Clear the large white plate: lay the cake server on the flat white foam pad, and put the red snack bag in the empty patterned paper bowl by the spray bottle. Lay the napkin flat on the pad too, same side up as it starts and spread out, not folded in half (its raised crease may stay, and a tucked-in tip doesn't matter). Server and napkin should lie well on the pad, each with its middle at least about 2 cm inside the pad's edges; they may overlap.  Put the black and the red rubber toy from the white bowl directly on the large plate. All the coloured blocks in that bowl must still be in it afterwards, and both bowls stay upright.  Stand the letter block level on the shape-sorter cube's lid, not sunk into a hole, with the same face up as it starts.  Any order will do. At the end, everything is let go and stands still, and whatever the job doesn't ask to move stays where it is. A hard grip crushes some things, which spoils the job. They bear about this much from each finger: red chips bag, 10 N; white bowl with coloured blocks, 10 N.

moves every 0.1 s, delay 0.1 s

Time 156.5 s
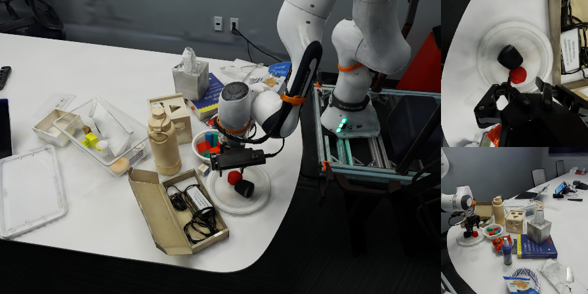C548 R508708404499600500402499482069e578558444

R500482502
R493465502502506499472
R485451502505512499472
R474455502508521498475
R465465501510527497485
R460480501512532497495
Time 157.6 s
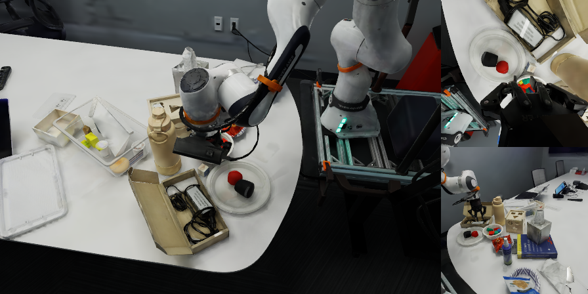C548 R492690408511598518408503538040e576561441

R467511496509520498500
R472512496507517498500
R479516496504514498500
R485518496503511497500
R490519496501507497500e489523482
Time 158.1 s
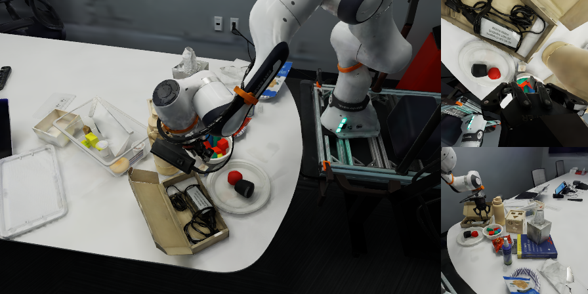C548 R483692409517595526419498559040e568570435

R493517496500504498500e493519482
R495513494
R497509493
R497506493497500498500
R496504494497500498500
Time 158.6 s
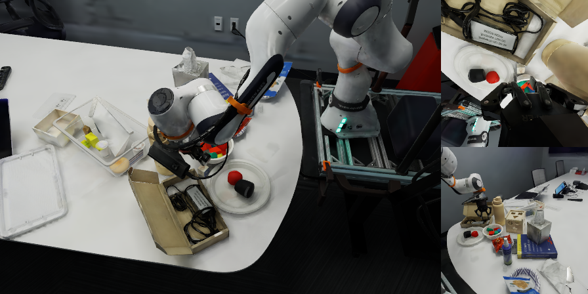C548 R482696410519594528423497564040e566574431

R496504495497500498500
R497505495497499498500
R498505495498499498500
R498504497
R498502499
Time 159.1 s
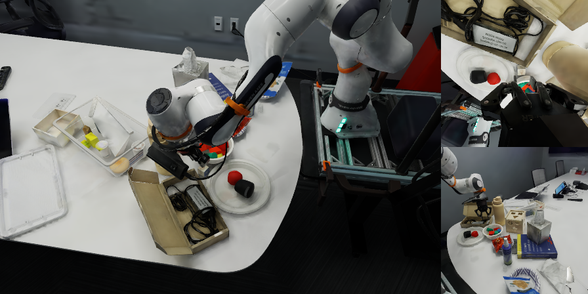C548 R481697409520595526423498564040e566575431

hold
hold
hold
hold
hold
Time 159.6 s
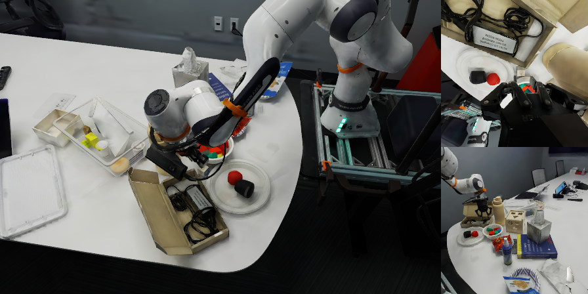C548 R481697408520594526423499564040e565576430

hold
R502500499
R502500499
R502500499
R502500499
R502500499
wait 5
R502504502498499502500
R503509504496498503500
R504518506494497505500
R505524509492495506500
R506526509492496506500
R507525509493496505500e506494501
R507521507494497504500e505497498
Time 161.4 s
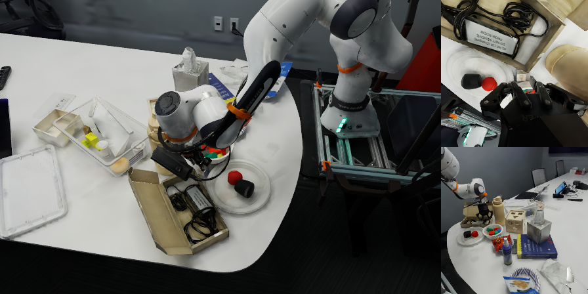C548 R482706411515597521421499561040e565575431

R505517505496497503500
R502513504498498503500
R500511503499498503500
R499510503500498503500
R498510502
